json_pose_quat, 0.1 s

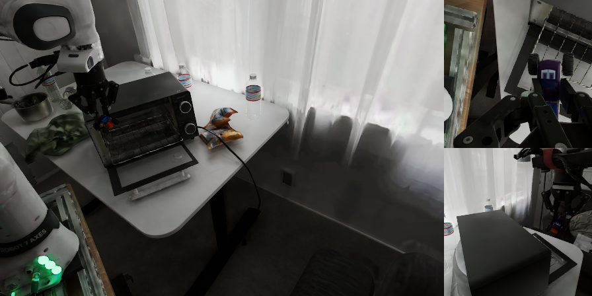R 253 194 248, -10 8 -99, 97 25 -8, 26. Camera 174 -564 653, 41 66 -63, 81 -58 -7
{"arm": {"position": [0.253, 0.194, 0.248], "rotation": [0.062, -0.613, -0.787, 0.000], "gripper": 0.026}}

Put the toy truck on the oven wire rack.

{"arm": {"position": [0.278, 0.204, 0.177], "rotation": [0.121, -0.653, -0.747, 0.028], "gripper": 0.000}}
